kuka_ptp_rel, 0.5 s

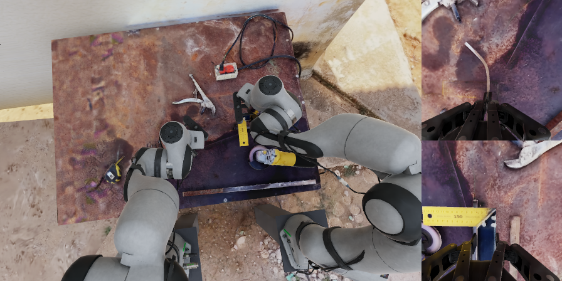R joints -30 24 46 -126 -28 140 -53, 526 -140 74, 0 0 -100, 100 -3 0, 39. L joints -49 5 32 -149 -9 153 41, 424 161 61, 0 -4 -100, -77 -64 2, 4. Camera 274 74 1086, 16 -2 -99, -13 -99 0

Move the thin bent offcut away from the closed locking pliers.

R: PTP_REL {A1 1.70, A2 -1.45, A3 5.09, A4 -3.85, A5 -1.24, A6 1.29, A7 -9.29}
R: GRIP(0.0)
L: PTP_REL {A1 7.02, A2 6.38, A3 -0.07, A4 8.14, A5 -5.26, A6 -2.83, A7 10.64}
L: GRIP(0.0)
